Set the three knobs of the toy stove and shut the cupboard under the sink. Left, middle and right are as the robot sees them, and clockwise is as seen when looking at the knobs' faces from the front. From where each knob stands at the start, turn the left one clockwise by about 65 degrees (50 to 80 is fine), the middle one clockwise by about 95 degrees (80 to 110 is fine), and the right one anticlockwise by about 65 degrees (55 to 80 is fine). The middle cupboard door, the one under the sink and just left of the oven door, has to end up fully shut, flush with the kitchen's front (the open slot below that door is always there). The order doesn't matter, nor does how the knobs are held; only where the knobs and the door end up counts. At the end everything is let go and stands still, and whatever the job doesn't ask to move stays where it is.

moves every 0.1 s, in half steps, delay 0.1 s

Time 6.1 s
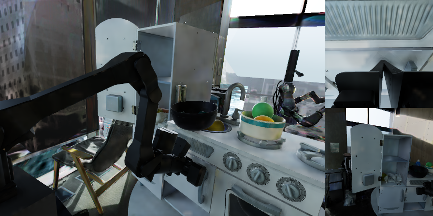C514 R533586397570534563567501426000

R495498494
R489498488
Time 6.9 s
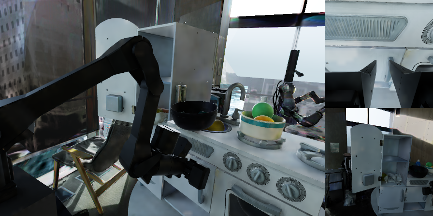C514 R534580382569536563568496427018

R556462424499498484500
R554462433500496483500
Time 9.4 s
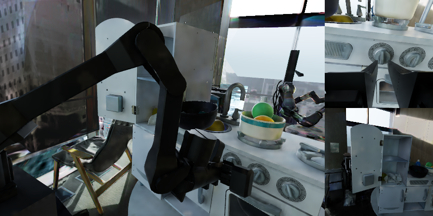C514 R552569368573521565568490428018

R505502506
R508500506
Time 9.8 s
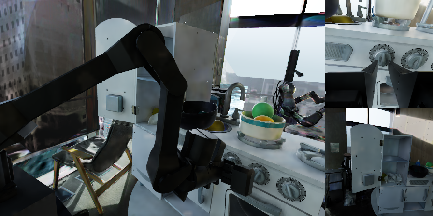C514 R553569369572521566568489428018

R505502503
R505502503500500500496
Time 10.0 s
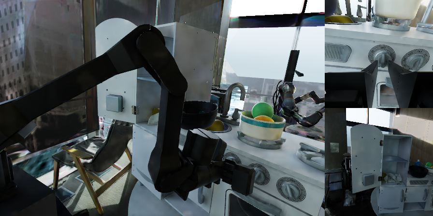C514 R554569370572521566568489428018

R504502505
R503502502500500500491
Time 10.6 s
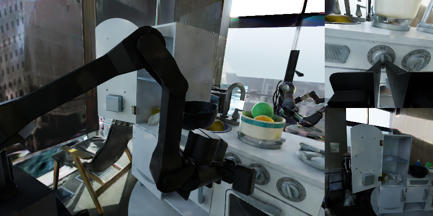C514 R555569370573521565568489428007

hold
R500500500522506521500
R500502500546510540500
R500500500566516559500
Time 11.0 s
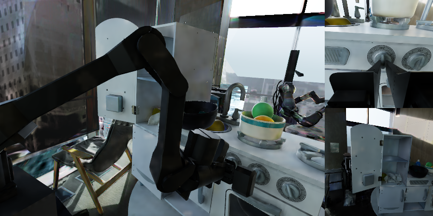C514 R555569370573521566565509425007

R500498500576518566500
R500500500580518571500
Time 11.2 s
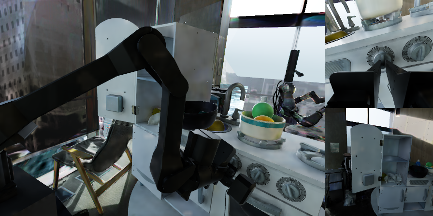C514 R555569370573520566554542427007

R499500502580518571500
R500500500561514553500
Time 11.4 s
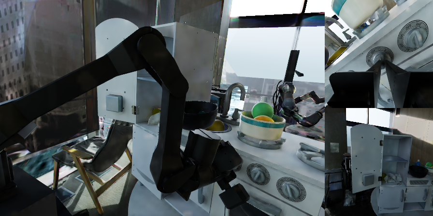C514 R555569370573520566535571439007

R500500500542510537500
R499500502517504517500
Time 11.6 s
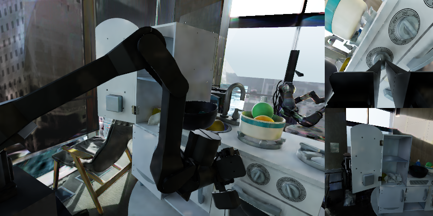C514 R555569370573520566521585452007

R499500502505502506500
hold
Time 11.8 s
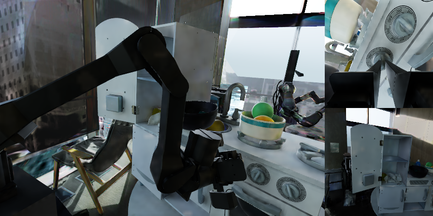C514 R555569370573520566519586453007

hold
hold
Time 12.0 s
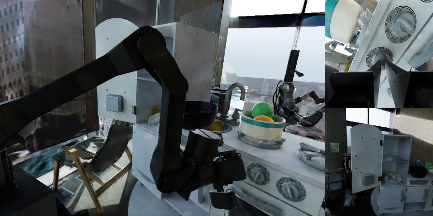C514 R555569370573520565519586452007

R497502500500498500512
R494500498500498500512
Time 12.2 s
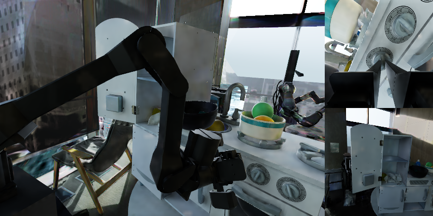C514 R555569370573520566519586452011

R486498485492500494508
R478494472485500487500
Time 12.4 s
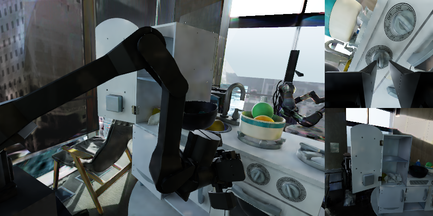C514 R552569368573521566521584450018

R492496460470500476500
R507500456459500468500
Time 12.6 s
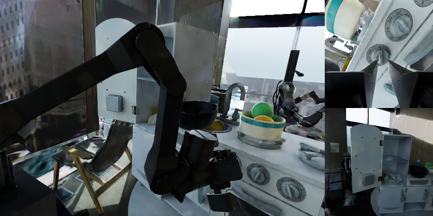C514 R552569365574521564526579444019

R520502455452500464500
R526502457452500461500
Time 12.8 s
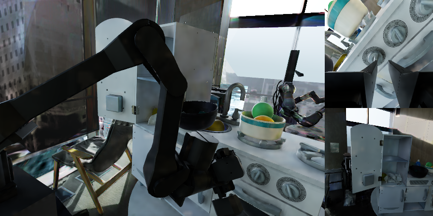C514 R553569361576522561536565433019

R528502461453498462500
R530502465455498463500
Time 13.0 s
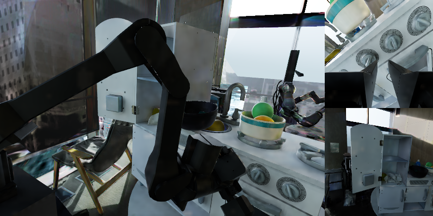C514 R557570356579522558545543422019

R528500474461498468500
R525500478468498473500
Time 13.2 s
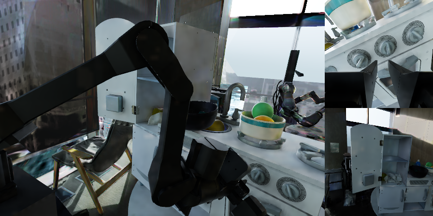C514 R558570354580521557550531419019

R518498485481500482500
R511500488488500489500
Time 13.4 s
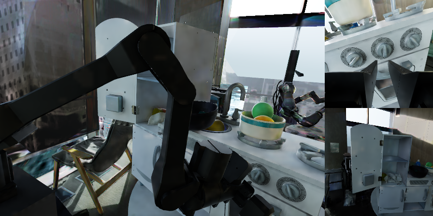C514 R560570353581520556552521417019

R503500495493500495500
R503498500
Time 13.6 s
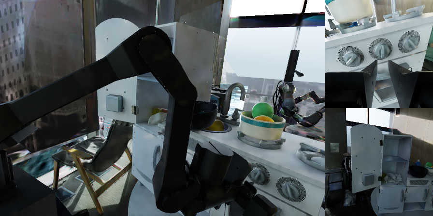C514 R561570353581520555552518417019

hold
hold
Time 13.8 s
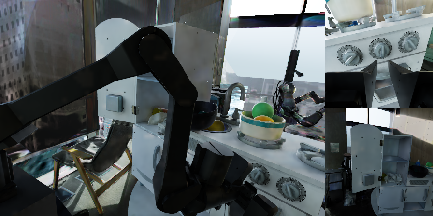C514 R561570353581520555553518417019

R502498497
R502498497
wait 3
R506496502503500500500
R511492505502500497500
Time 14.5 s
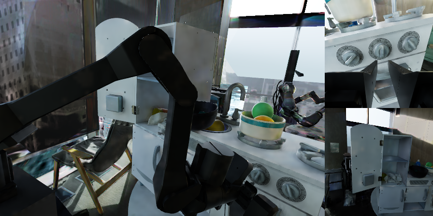C514 R561570353581519555553518417019

R511494505502500497500
R509496504502500497500
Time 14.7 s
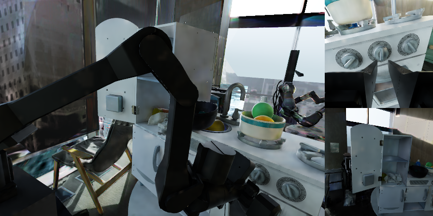C514 R562569353581518556553518417019

R509496504
R508498503501500498500
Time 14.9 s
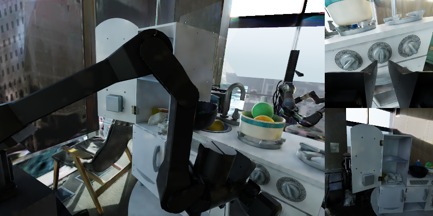C514 R563569353581516556553518417019

R508498503502500497500
R508498503
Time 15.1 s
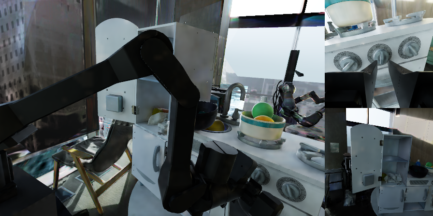C514 R564569354582515556553518417019

R507500505
R507500505
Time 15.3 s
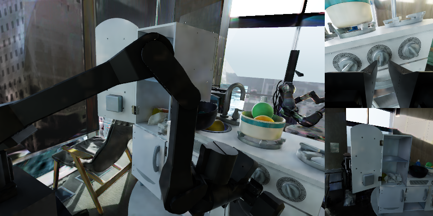C514 R565568354582515556553518417019

R507500505
R508500506
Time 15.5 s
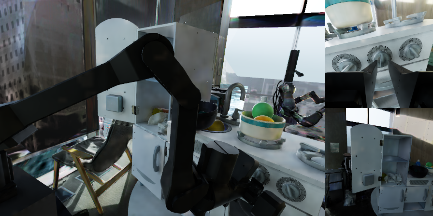C514 R566568355582515556553518417019

R508502506
R505504503
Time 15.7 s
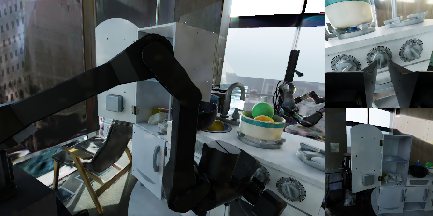C514 R566568355582515556553518417019

R504504505500500500495
R505502503500500500495
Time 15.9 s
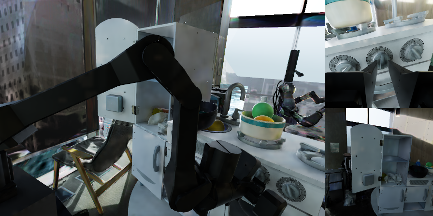C514 R567568356582514556553518417013

R502502504502500501493
R500502503500500500495
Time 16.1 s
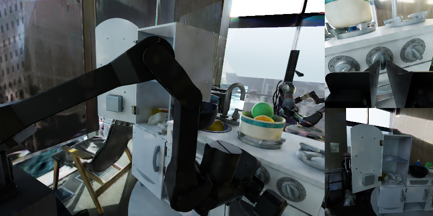C514 R567568356582514556553518417008

hold
hold
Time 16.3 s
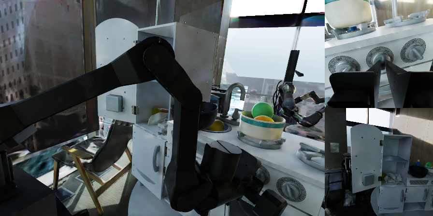C514 R567568356582514556553518417007

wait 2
R500500500521502515500
R501500498544504528500
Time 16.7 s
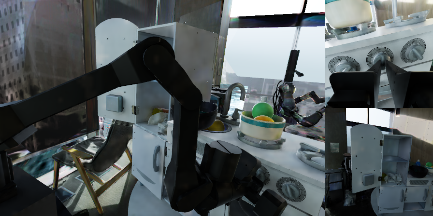C514 R567568356582514556553522418007

R500500500565508543500
R499502502573510549500
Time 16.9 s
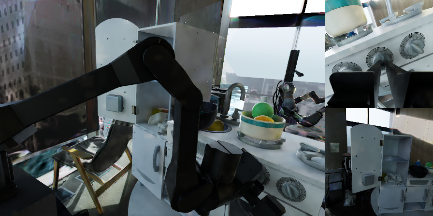C514 R567568356581514557545546424007

R500502500578510553500
R499504502578510553500
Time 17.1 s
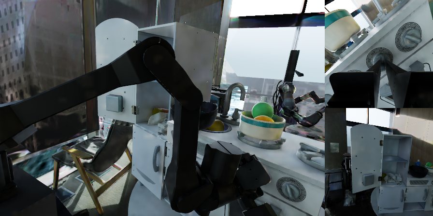C514 R567569356582514556530572438007

R500502503578510553500
R500502503578510553500
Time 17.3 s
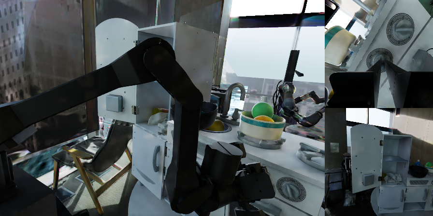C514 R567569355582513556513590459007

R500500503576510551500
R500500503578510553500
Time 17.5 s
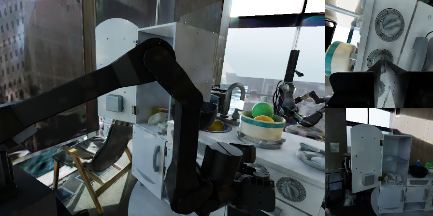C514 R567569355582513556494599485007

R500498503558508539500
R500498503540504526500
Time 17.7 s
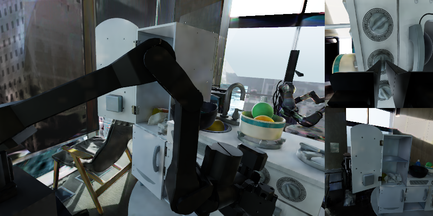C514 R567569355582514555478597509007

R499500504517500510500
R500500503505500503500
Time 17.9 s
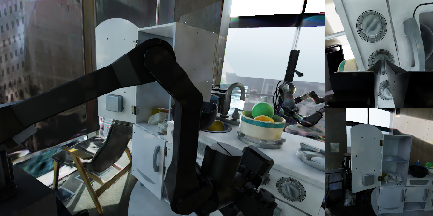C514 R567569355582513556473595517007

hold
hold
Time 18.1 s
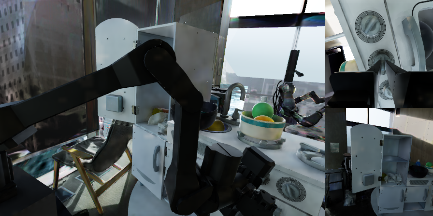C514 R567569355582513556474595516007

hold
hold
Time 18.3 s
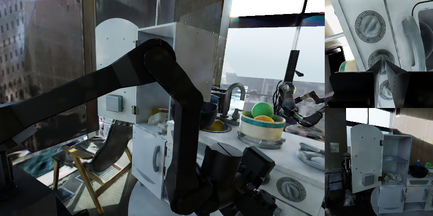C514 R567569355582514556474595516007

R499498504
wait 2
R496500502500500500513
R493500500500500500513
R483500486509502509508
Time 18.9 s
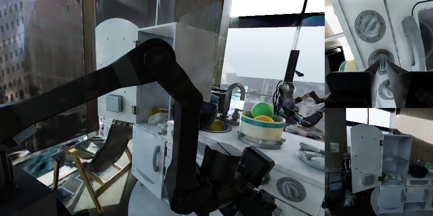C514 R567569356582513556474595516022

R475498473517506517500
R490498456534512524500
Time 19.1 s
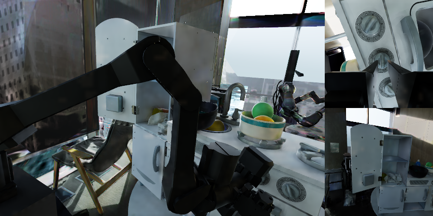C514 R565569353583515554469593522019

R508498447546516528500
R525496447554516528500
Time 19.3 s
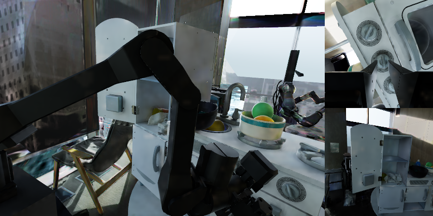C514 R565568348584514552463585537019

R533496453556516525500
R531498466549512520500
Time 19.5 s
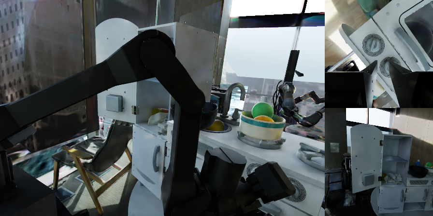C514 R568568343586512549459573555019

R527498475540510516500
R519498487525506510500
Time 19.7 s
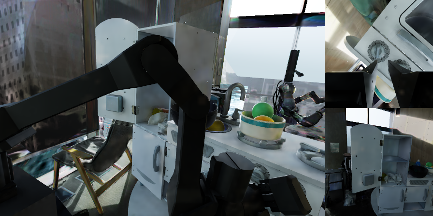C514 R571567340588510547457561567019

R513500492515502506500
R505502496506500502500
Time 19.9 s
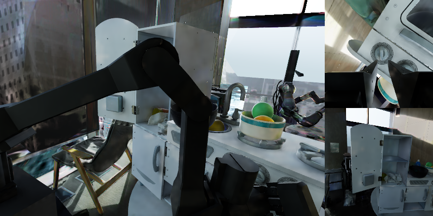C514 R573567340588509546457556571019

hold
hold
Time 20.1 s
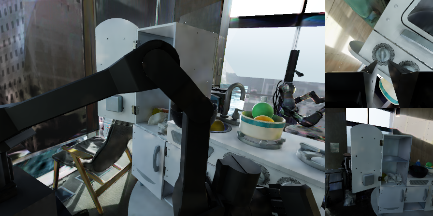C514 R573567339588509546457556571019

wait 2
R505504503
R509506504
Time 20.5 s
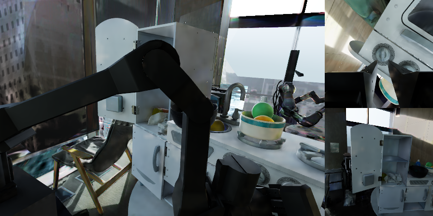C514 R573567340588509546457556571019

R512504504
R510506502
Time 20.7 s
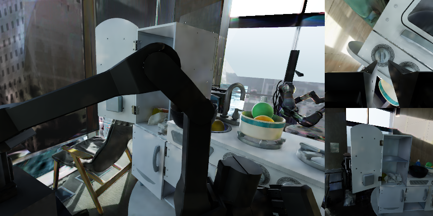C514 R574568340588509547457556571019

R509504504
R508502503
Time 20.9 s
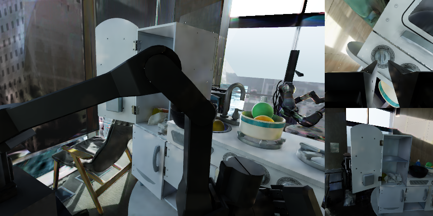C514 R575568341588509547457556571019

R509502501
R506504502
